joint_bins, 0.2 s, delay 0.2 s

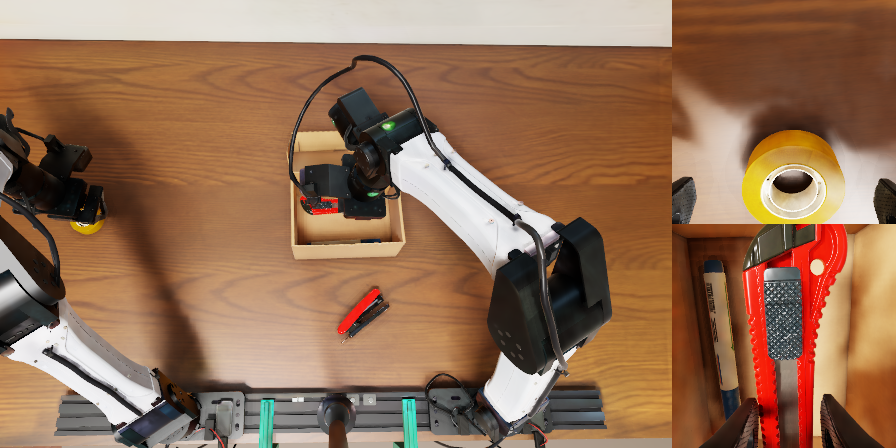R joints 30 113 90 -59 -9 -60, 339 -22 97, 3 19 -98, 100 4 4, 27. L joints 32 122 90 -55 4 41, 353 470 35, 8 -1 -100, -15 -99 0, 84. Camera 64 27 788, 33 -4 -94, -2 -100 3

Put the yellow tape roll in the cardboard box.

128 132 122 137 129 128 0 128 128 129 127 127 128 230
